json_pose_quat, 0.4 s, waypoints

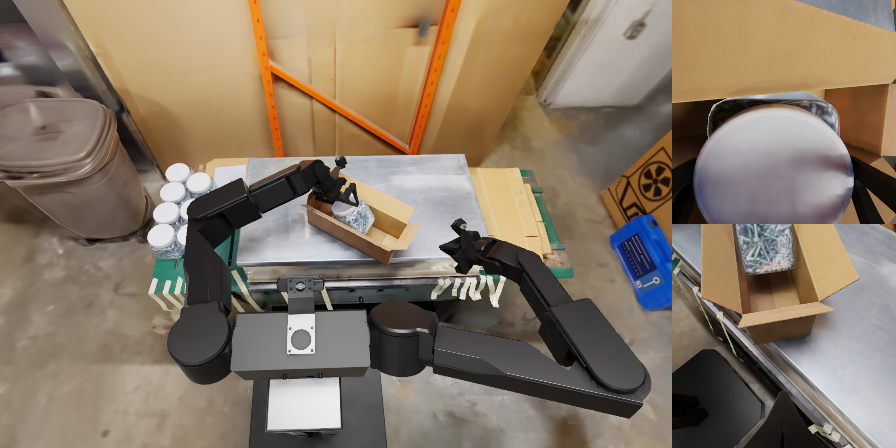R 264 -374 367, 51 53 -67, 72 -70 0, 0. L 465 -119 306, -13 -59 -80, -47 -68 57, 91. Camera -185 -48 1254, 52 -3 -86, -4 -100 2
{"right": {"position": [0.264, -0.374, 0.367], "rotation": [0.160, -0.842, -0.356, -0.373], "gripper": 0.000}, "left": {"position": [0.465, -0.119, 0.306], "rotation": [0.315, 0.915, -0.251, 0.018], "gripper": 0.091}}

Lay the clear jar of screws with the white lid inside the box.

{"left": {"position": [0.468, -0.109, 0.285], "rotation": [0.306, 0.919, -0.247, 0.020], "gripper": 0.075}}
